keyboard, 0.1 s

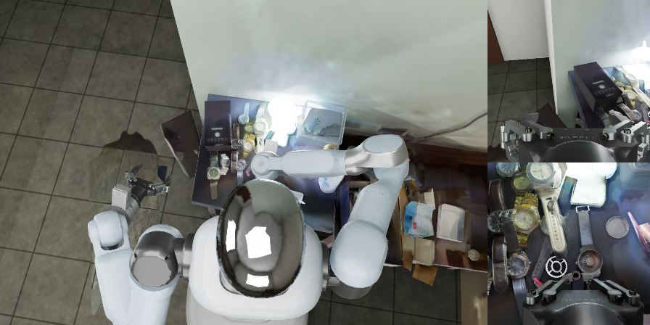R 87 1392 418, 5 97 23, 98 0 -21, 13. L -290 1191 362, 26 61 75, 95 0 -32, 103. Camera 1590, 0 95 31, 100 0 0

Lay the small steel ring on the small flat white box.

R> d7 r2 w15 x13
